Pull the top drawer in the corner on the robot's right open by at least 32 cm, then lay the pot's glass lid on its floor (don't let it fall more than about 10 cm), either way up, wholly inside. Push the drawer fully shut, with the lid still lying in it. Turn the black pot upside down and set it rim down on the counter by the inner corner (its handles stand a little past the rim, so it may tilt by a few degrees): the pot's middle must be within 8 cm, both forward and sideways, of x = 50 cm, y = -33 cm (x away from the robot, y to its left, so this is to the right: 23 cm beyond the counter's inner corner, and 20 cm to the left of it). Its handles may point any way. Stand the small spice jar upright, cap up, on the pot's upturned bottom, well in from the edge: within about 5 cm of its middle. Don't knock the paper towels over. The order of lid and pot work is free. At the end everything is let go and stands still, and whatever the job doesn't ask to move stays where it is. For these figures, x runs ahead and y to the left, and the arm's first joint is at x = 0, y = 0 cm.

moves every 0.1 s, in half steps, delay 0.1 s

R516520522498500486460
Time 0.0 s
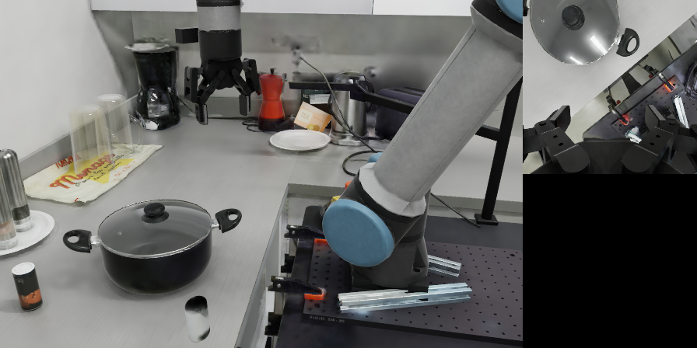C523 R482563466502600498578500563085

R534542542498498472460
R574580575492494443460
R610610601485488418490
R643622613474480403460
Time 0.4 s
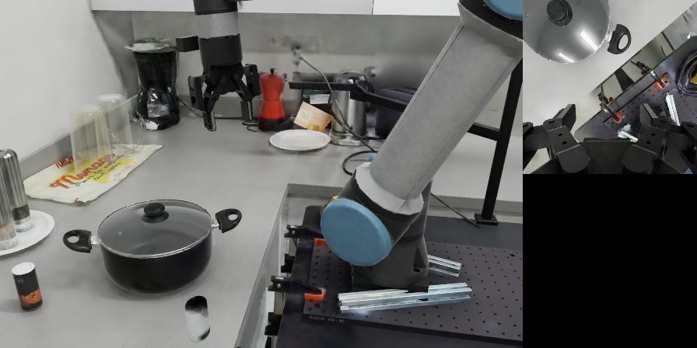C523 R486568471513599497577492563066

R664624615464476393467
R677610610453470390481
R682596603445466392481
R677578603436460397490
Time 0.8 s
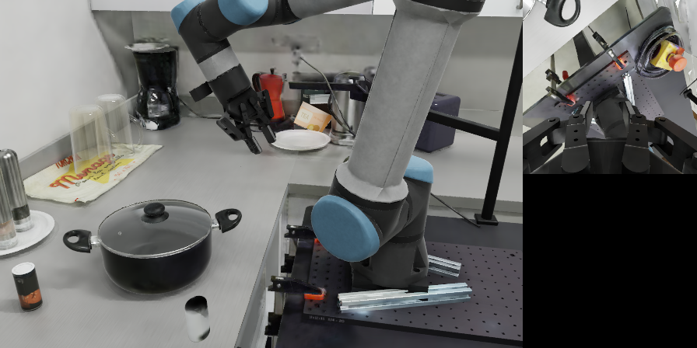C523 R504582485553584489563470572032

R671564605430458403500
R659550619422454410500
R648542633419450414500
R633542662413446423500
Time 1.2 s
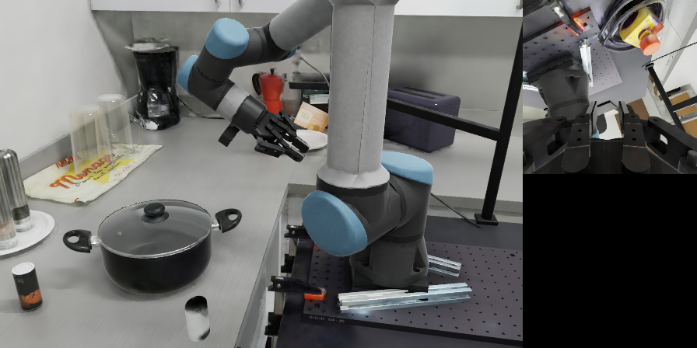C523 R524591498584551483536471589026

R622546686408442429500
R608558710408442439500
R596570729408440446500
R591588737411444456500
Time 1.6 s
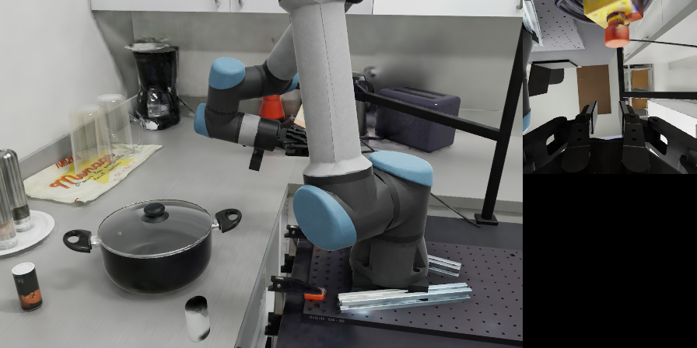C523 R539596520598517492508499600026

R587604739414446463500
R595622731418452471500
R603636719420456477500
R633648692424466482500
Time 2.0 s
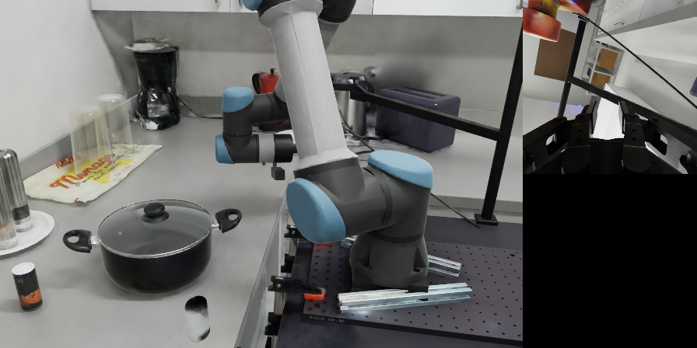C523 R549607548599501512489534593026

R659654666429476486500
R694656617441490490500
R723656574450502491500
R728670521478512496500
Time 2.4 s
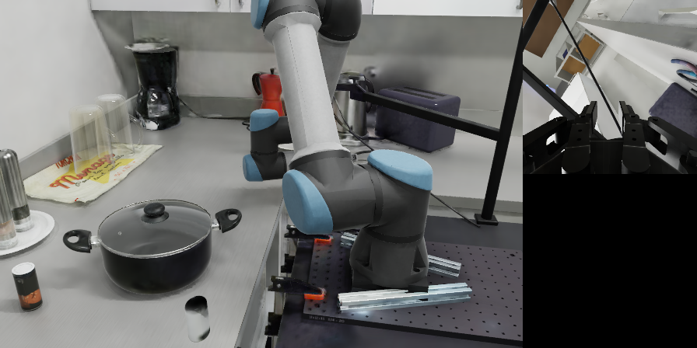C523 R567625569597500523482560578026

R727682478501518498500
R692696473491510496500
R656706479474500491500
R607680498439492486500
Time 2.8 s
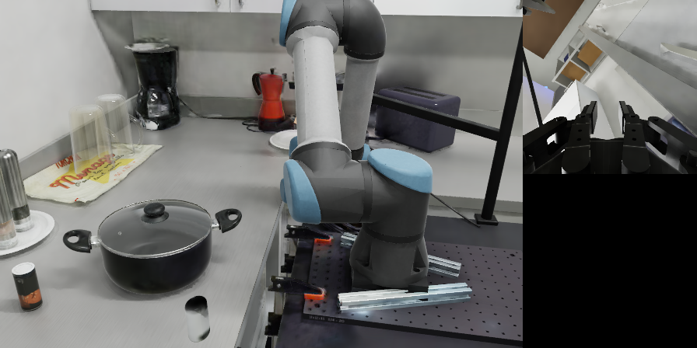C523 R593646571598500518486565575026

R569652513409486479500
R532616521388486474500
R507590525376488467500
R492564519389492470500
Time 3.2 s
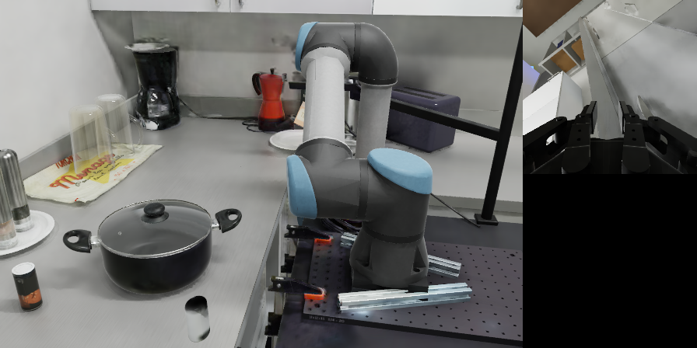C523 R603665572597499523489586550026

R482546512405496474500
R485530504437498482500
R487518501461498489500
R493512500477500494500
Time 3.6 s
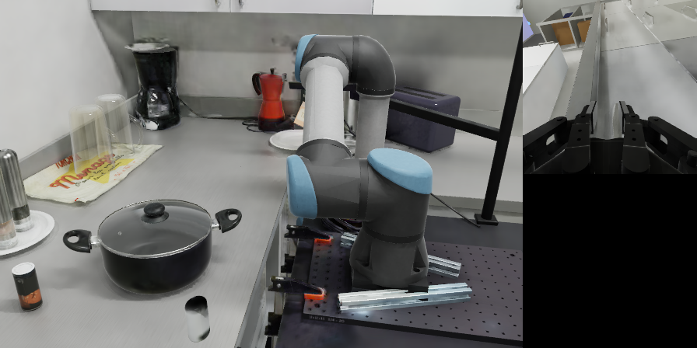C523 R602671574597498526499599512026

R497508498490500497500
R497504498494500498500
R497504498
hold
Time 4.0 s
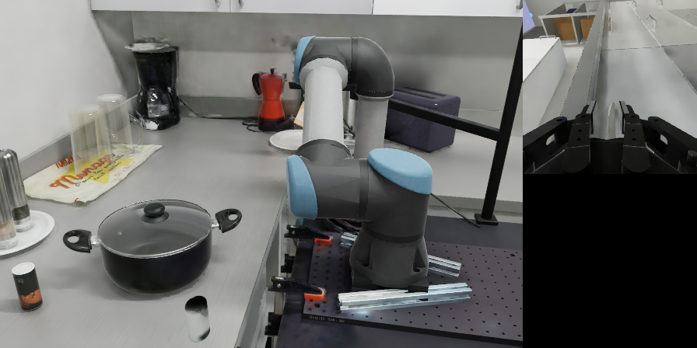C523 R602672574597498526501600505026

hold
hold
hold
hold
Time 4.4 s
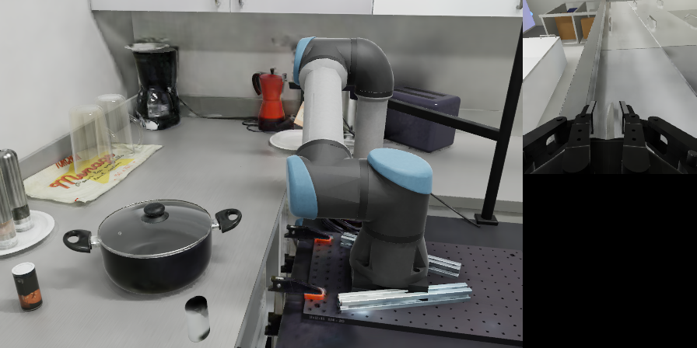C523 R601672574596498526501600505026

hold
R500500510504496501500
R499500522509492501500
R499502536512486504500
R499502546515484503500
R498502548515484503500
R499502546515484503500
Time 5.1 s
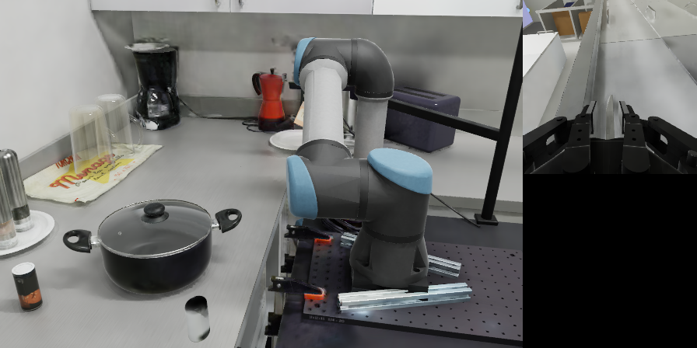C523 R601672578595497531500600509026

R500502534510488503500
R501500523509492501500
R503500512504496501500
R503500507
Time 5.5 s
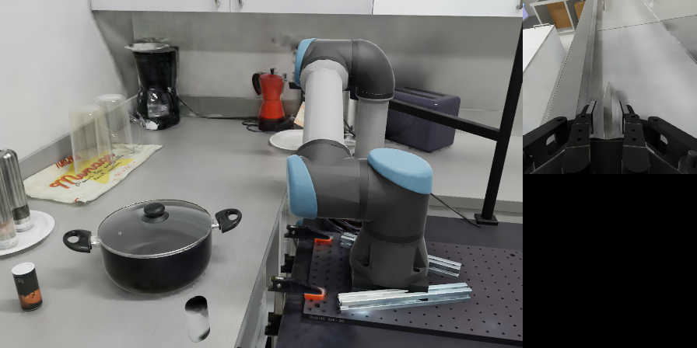C523 R600673582593497536498599514026

R505500503
R503500502
R503500502
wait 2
R502498501500500500474
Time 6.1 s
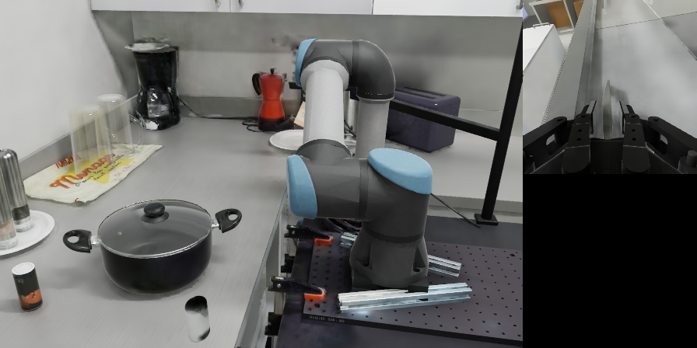C523 R601673582593497536498599514026

R502498501500500500474
R501498498500500500474
hold
R498498489500502500485
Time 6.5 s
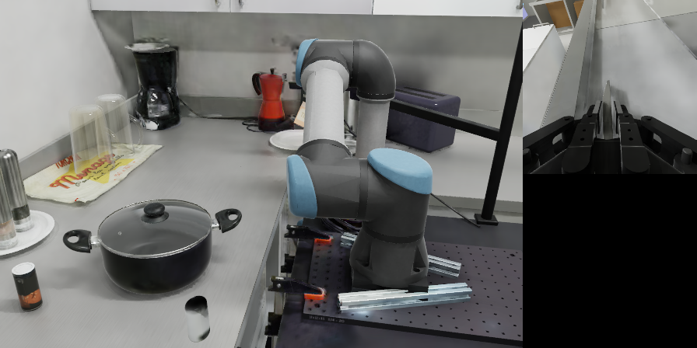C523 R601673583593496536498599515013

R492494477497502500489
R490494463494506501489
R487496449490510503489
R486496441488516503490
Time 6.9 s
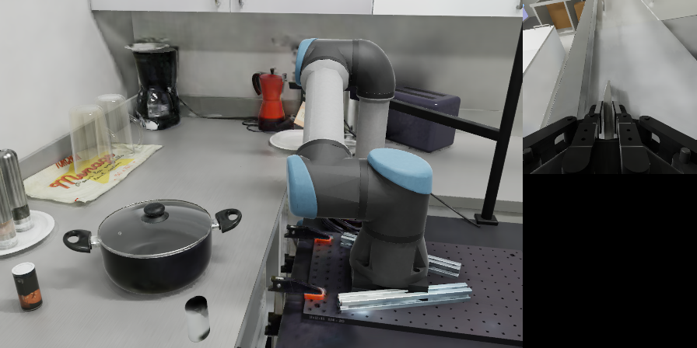C523 R600673580594497535498599514011

R485496435484520506490
R484496437484520506490
R485496438482520504490
R486496443482516504490
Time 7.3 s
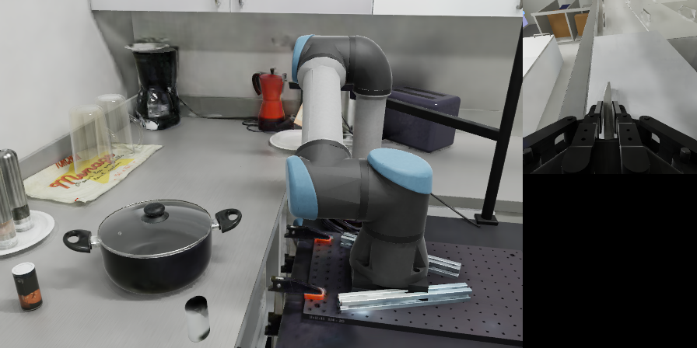C523 R599673573596501528497600508011

R486496451485514504490
R489496457485512504490
R489496460487510505490
R490496463488508503490
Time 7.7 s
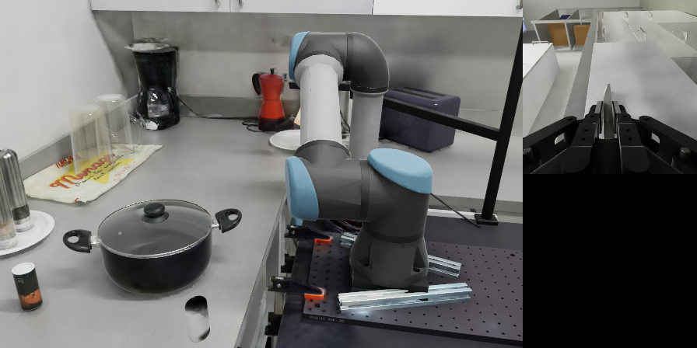C523 R598673567597504522495600501011

R490496466488508503490
R490496466488508503490
R491496469489508502490
R491496469492506501490
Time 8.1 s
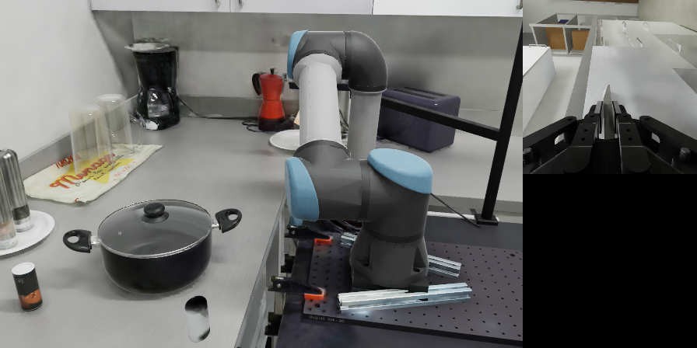C523 R597673563598507518494600496011

R489496470494504501490
R492496477
R493496485
R494496491
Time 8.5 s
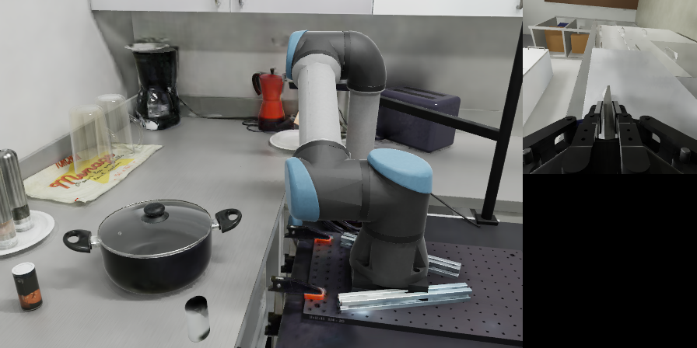C523 R597673559598508516493600493011

R495496494
R495496497
R495496497
R495496497
R495496497
R495496497500500500516
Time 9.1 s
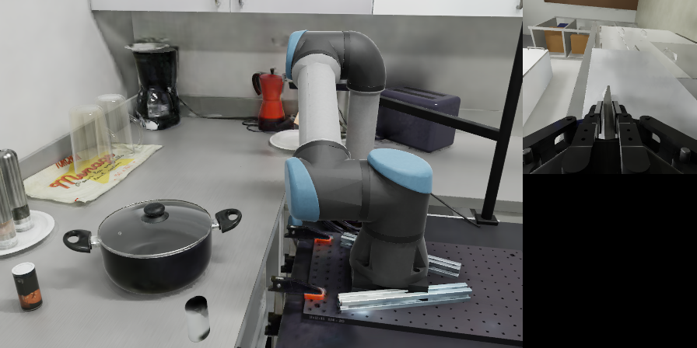C523 R596673559598508516493599493011

R495496497500500500516
R495498489519504504516
R496498485539508508516
R493498458549516503511
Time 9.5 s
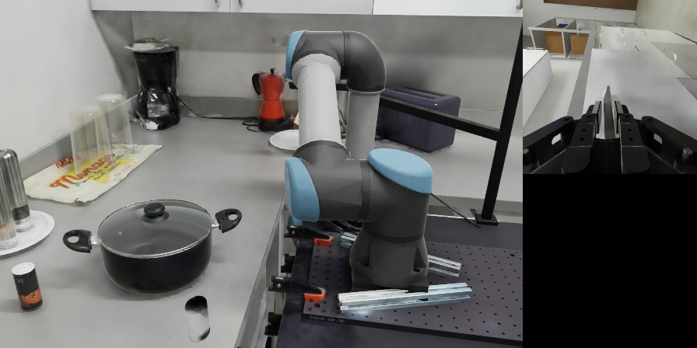C523 R596673558598509515492600495021

R489498433554524497500
R483488407538534485500
R477478388517540476500
R477458398503542472500
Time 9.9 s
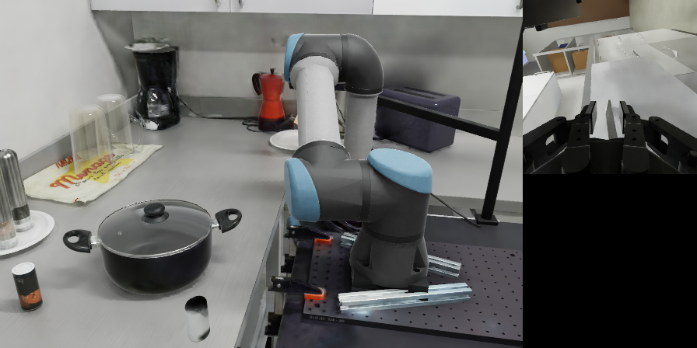C523 R596672551600506508493599516027

R478442410493540475500
R485432442508536481500
R492426467524534487500
R498422499561534490500
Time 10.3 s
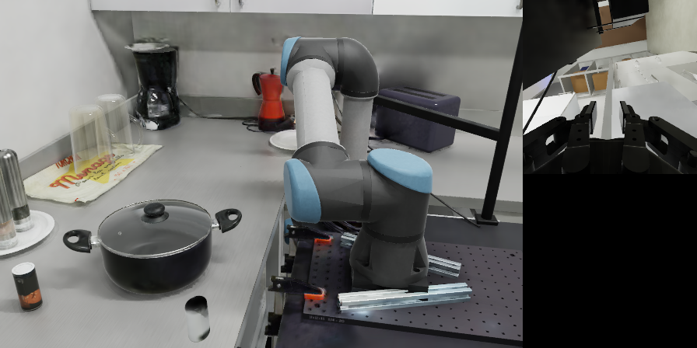C523 R594666541599495491506598517027

R503422520596534490500
R499422536630542490500
R493422547655548493500
R474428557660552504500
